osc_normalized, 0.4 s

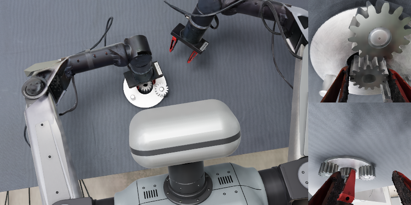R 414 -84 81, -35 37 -86, -72 -69 0, 55. L 351 36 25, -18 -3 -98, 18 -98 0, 42. Camera 78 59 1314, 16 -3 -99, -18 -98 0

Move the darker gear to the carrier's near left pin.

[0.000, 0.000, 0.000, 0.000, 0.000, 0.000, -0.16, 0.002, -0.014, 0.147, 0.000, 0.000, 0.000, 1.00]
